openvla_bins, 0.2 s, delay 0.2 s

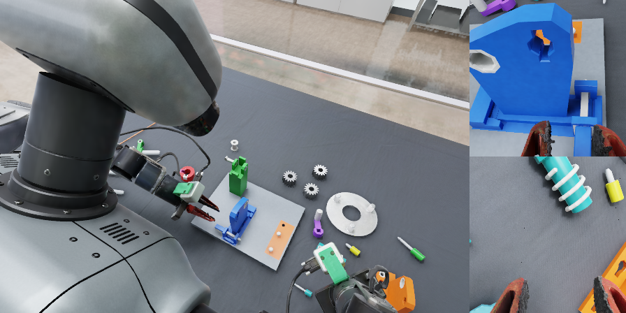R 218 258 552, 22 18 96, 87 -48 -11, 31. L -56 140 684, 83 52 18, -39 79 -47, 20. Camera 696, 0 -66 -76

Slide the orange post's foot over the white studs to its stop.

155 130 128 106 132 177 92 129 128 124 129 131 122 56
